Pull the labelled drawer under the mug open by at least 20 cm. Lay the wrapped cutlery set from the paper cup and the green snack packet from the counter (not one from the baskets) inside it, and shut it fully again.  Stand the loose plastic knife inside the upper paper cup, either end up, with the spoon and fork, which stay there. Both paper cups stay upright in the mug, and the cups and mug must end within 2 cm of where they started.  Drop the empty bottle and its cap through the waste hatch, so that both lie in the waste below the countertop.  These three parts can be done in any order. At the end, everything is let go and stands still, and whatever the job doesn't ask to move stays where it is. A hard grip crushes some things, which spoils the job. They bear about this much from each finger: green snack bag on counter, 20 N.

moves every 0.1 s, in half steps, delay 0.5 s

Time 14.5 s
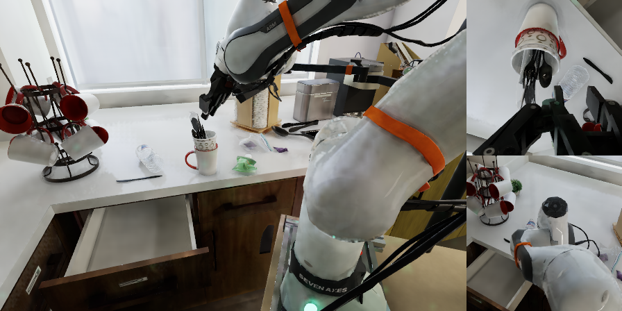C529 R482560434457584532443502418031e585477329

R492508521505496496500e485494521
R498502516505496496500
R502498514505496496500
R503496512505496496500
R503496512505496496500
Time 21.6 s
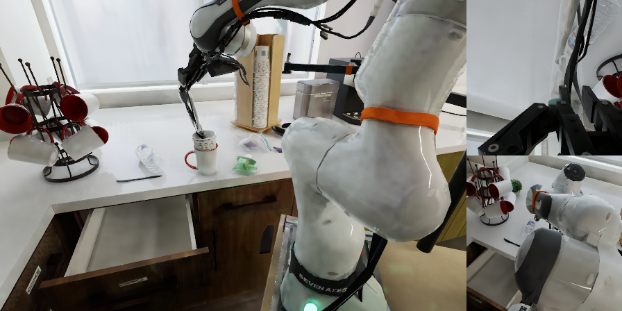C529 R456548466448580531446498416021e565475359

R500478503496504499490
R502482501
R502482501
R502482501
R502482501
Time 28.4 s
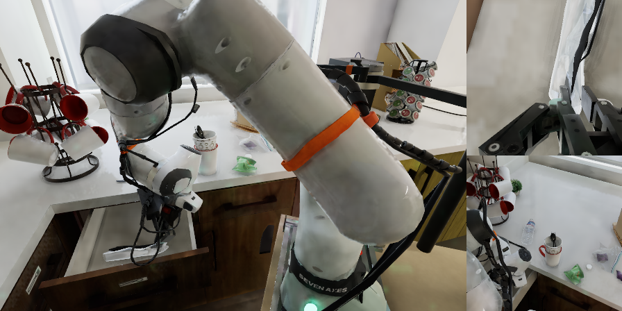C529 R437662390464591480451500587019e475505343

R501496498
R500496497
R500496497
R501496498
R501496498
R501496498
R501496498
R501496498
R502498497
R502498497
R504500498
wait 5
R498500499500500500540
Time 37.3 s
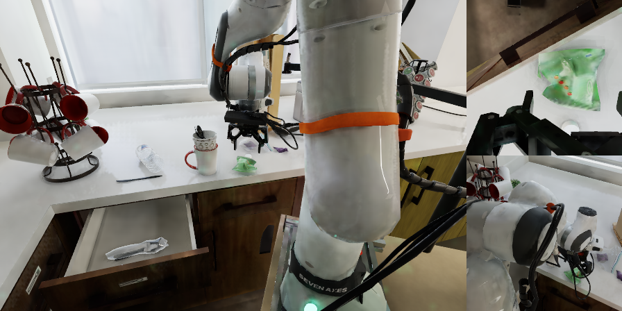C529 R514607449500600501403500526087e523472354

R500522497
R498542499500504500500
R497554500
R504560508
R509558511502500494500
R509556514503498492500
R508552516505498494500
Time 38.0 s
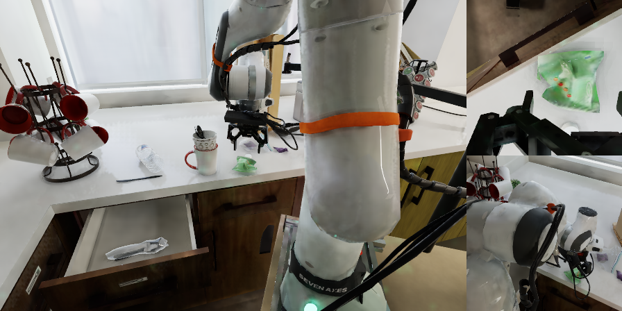C529 R513608448498600499404498527087e522473354

R507548517505498494500
R506548519505498494500
R508548520504498495500
R508546520504496495500
R509546521505496494500
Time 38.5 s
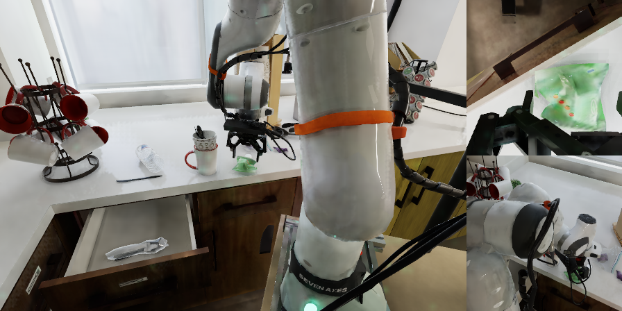C529 R513616447497600498404498529087e518475357

R508536523505498494500
R505526524505498494500
R504518522504498495500
R504514522504498495500
R505512521505498496500
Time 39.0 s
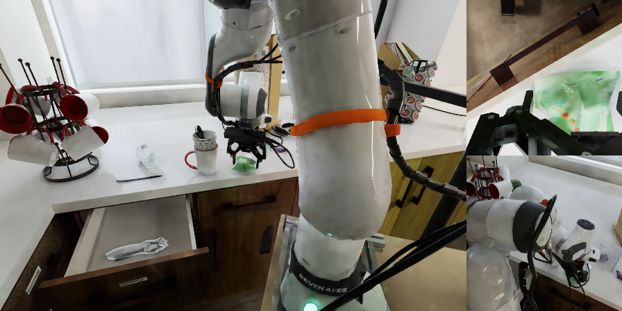C529 R513622446497600498404498528087e514478360

R503512520505498496500
R503512517
R503510512
R503506507
R502502504
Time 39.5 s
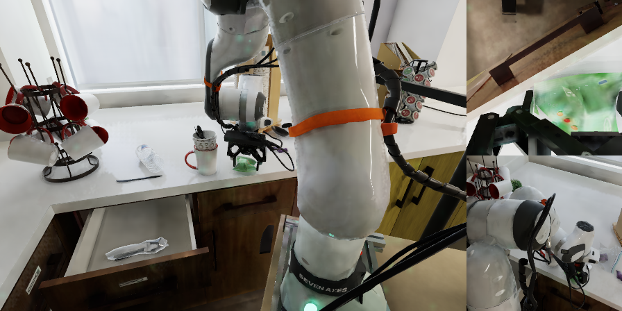C529 R513624447498600499404499528087e512480362

hold
hold
R498496499
R498496496
R498496496
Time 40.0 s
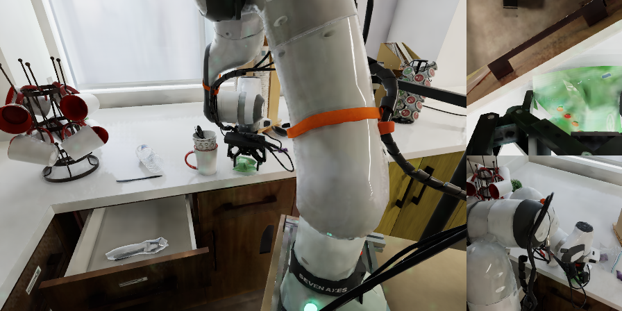C529 R514626449500600500404500528087e510481363

R498496496
R498496496
R498496496
R498496496
R498496496
R498498496
R501498496
R501500496
R502502494
R502502494
R501502496
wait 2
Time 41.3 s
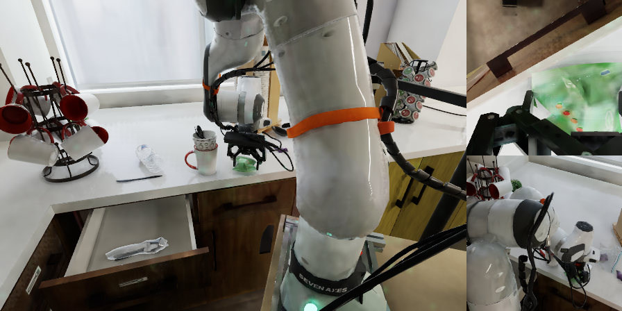C529 R513626449500600501404500528087e510481363

hold
R500500500500500500492
R500500500500500500492
R500500500500500500494
hold
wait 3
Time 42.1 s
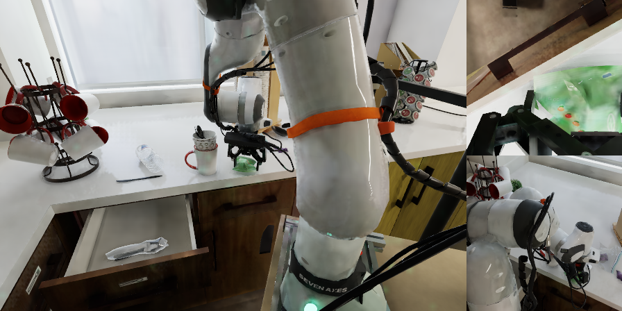C529 R514626449500600500404500528079e510481363

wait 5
R500486500
R500472500
R501452498
R501436496497498500500
R499430484
R498428479
R499440474495502504500
R498452472
R500470476
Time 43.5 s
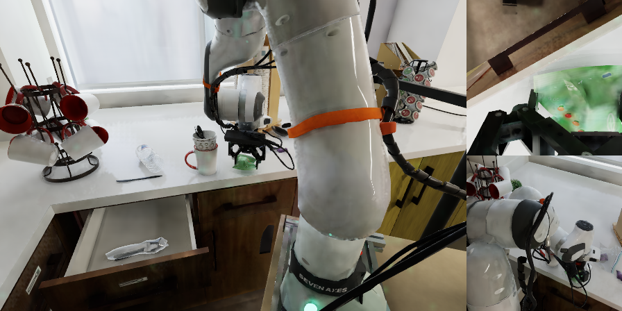C529 R514622450500600502403500526079e512479361

R501482481
R502490487
R501494491
R502494494
R502494497
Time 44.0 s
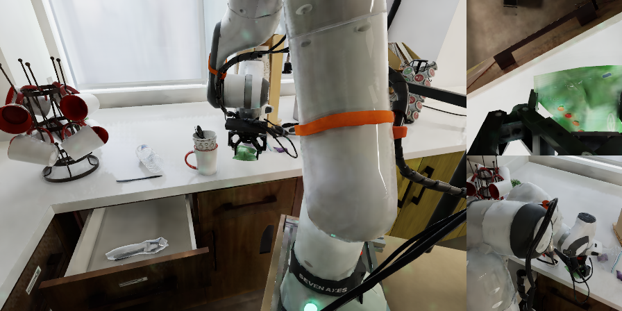C529 R513612448498600501403498524079e519474356

R501494498
R502496501
hold
hold
hold
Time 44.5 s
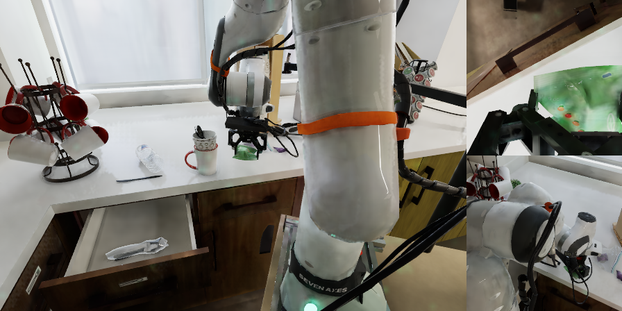C529 R513612446498600500403499525079e521473354

hold
R495504484500496503500
R489510467502492504500
R478520435500484507500
R469526410502480511500
R455532386502474514500
R443534367503470517500
R426534360503468517500
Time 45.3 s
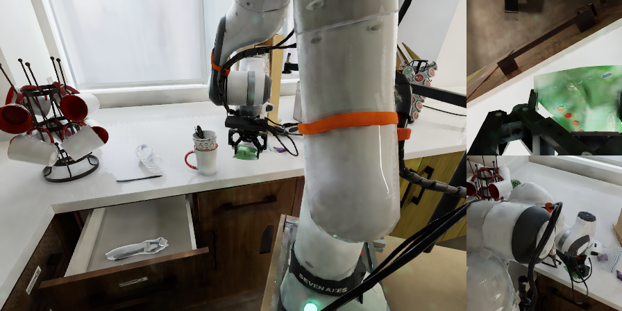C529 R513611446498600499403499526079e522473354

R415532359504468515500
R396526370503470512500
R388524382504472508500
R379520395506476502500
R374522404507480497500
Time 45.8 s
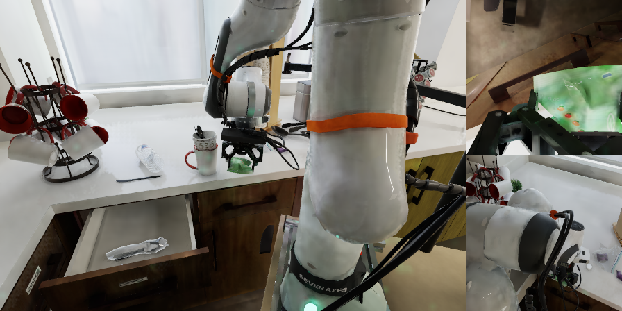C529 R507617429495600496401496514079e528470350

R374522408508484496500
R379526412507484493500
R385528417509486491500
R388528423510486490500
R394538435511488491500
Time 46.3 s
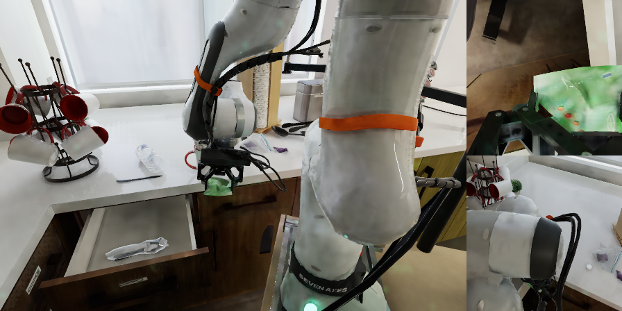C529 R484621402491599494401491493079e531468345

R402546444511490491500
R416576456510492493500
R424604465510494493500
R440636477510494493500
R454662489510492493500e330608510
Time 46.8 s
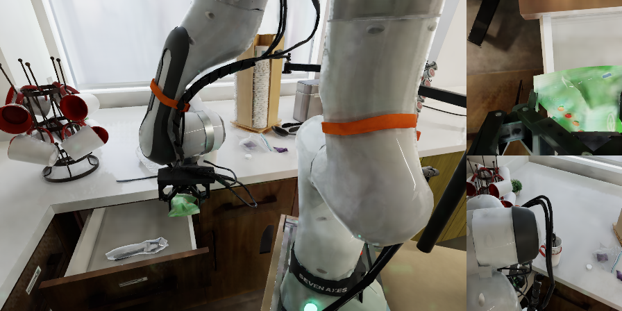C529 R463623384494600495402494482079e522469340

R473666503507494493500e344614530
R485660511505496494500
R491638516
R489616515
R491598513
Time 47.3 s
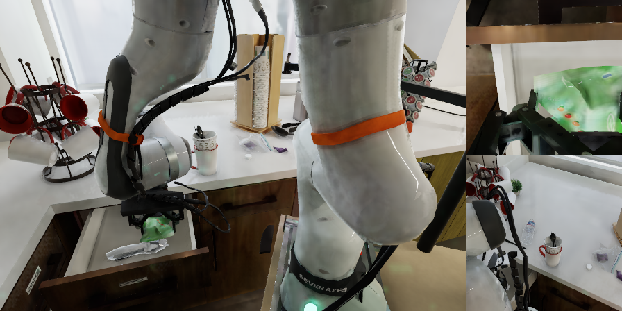C529 R447635371497600498403497477079e502478335

R493588510
R497572508
R500562507
R503546507
R503534507
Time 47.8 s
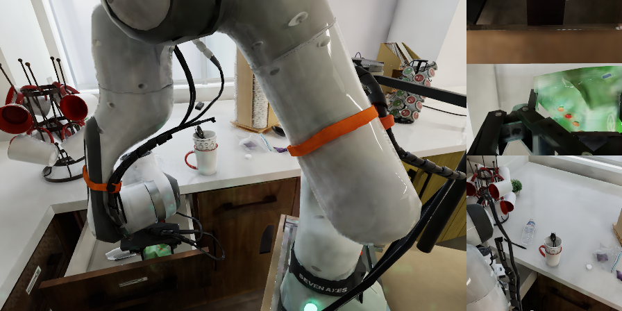C529 R445657371501600500403501476079e484492339

R504526505
R504520505
R506520505
R506520505
R506518505
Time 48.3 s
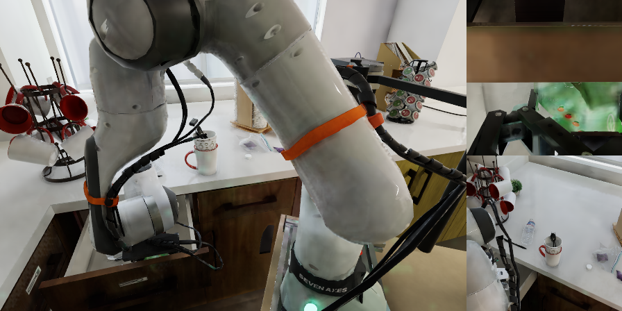C529 R444664371501600499403501476079e479499343

R505514504
R500508503
hold
hold
R498496499
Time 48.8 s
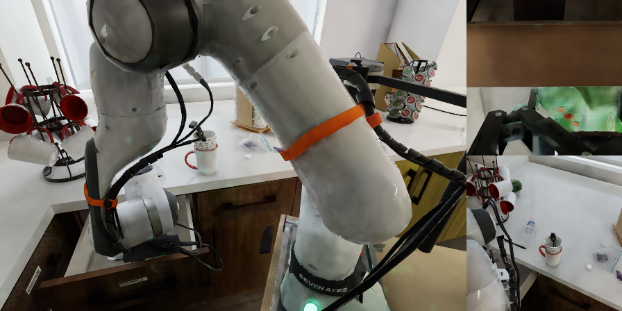C529 R444666372500600500403500476079e479500344

hold
R501496498
R503496500
R503496500
R503496500
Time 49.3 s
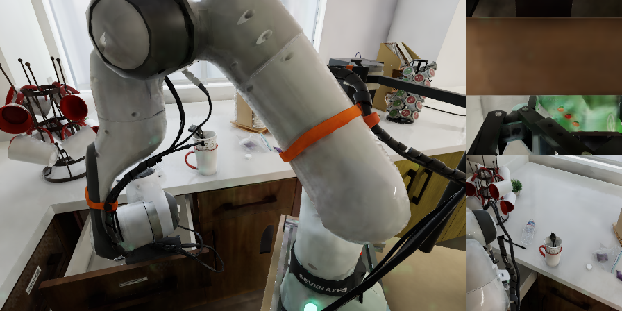C529 R444667372500600500403500475079e478502344

R503496500
R503496500
R503496500
R503496500
R503496500
R503496500
R503496500
R503496500
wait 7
R500502500500498500509
R500502500500498500509
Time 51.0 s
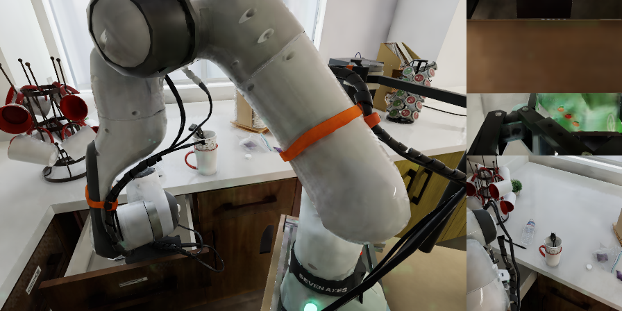C529 R445667372500600500403500475079e478501344

R500502500500498500506
hold
hold
hold
hold
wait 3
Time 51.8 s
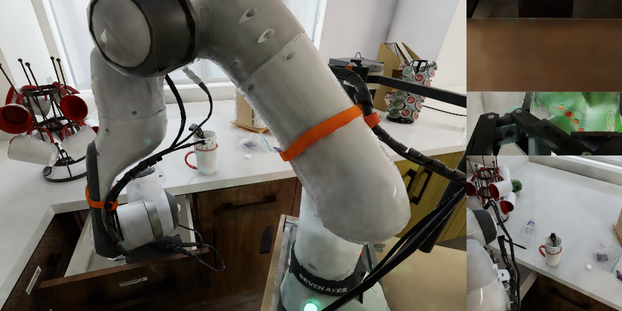C529 R445667372500600500403500475088e479500343

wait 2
R500482497
R501462496
R501424491
R503392485
R505360476500502500500
R506340467
R512342457502506501500
R518352449503506500500
R529384415503506500500
R538412387500506500500
R546448358500506500500
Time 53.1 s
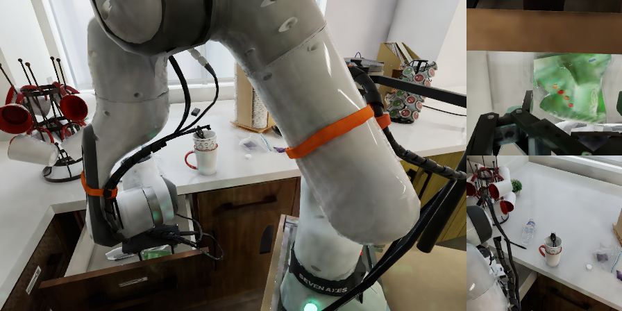C529 R443654373499600502404500473088e485492338

R551472342498506499500
R546496358500506500500
R538510379500508503500
R527522418500508503500
R516526447502506501500
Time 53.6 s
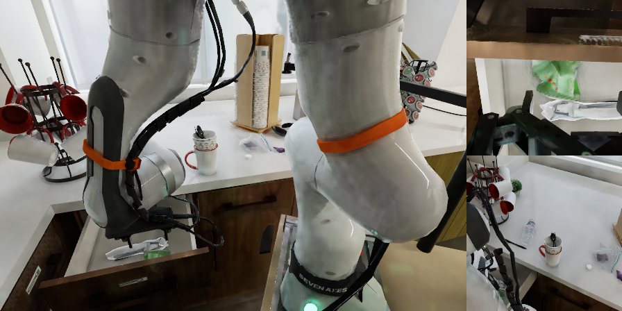C529 R444632363498600507404500472088e504476326

R505536469502508501500
R499548484503508502500
R497556500504506501500
R493560513
R488560523
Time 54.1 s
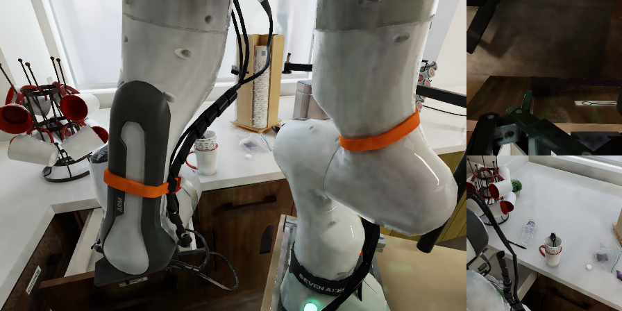C529 R453633337498600506404500472088e511473320

R480558528
R472556549504502501500
R466552567
R465538579507502500500
R465526583509502501500
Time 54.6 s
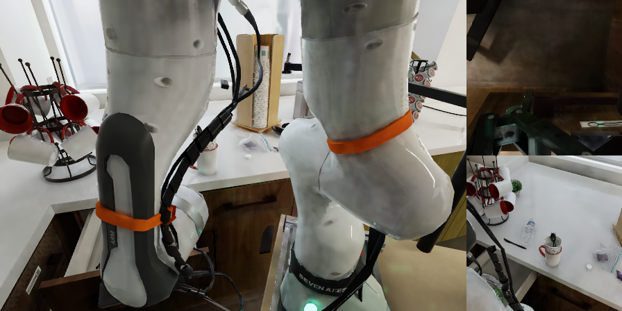C529 R455640335498600507403499474088e504477319

R464514580510500503500
R464508580513500502500
R461506598518500503500
R456504619524500505500
R448504650531500508500
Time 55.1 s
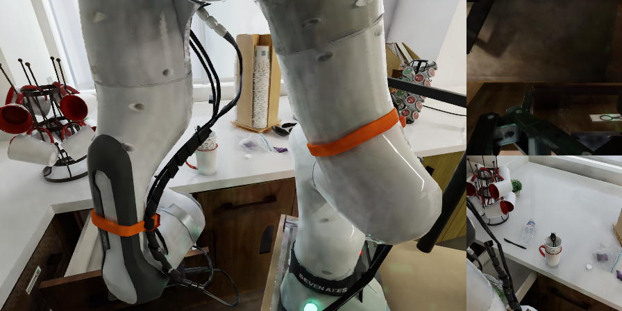C529 R452647346497600509403500475088e495482323

R442504675537500510500
R438502687542500511500
R437502692545500510500
R438502687545500510500
R440504681543500509500
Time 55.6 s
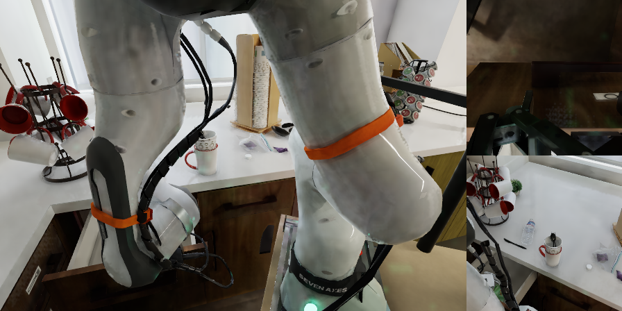C529 R449647357496599515403500474088e491485323

R443504664537500507500
R448504647533500506500
R454502628525500506500
R459502611521498505500
R462502593518498503500
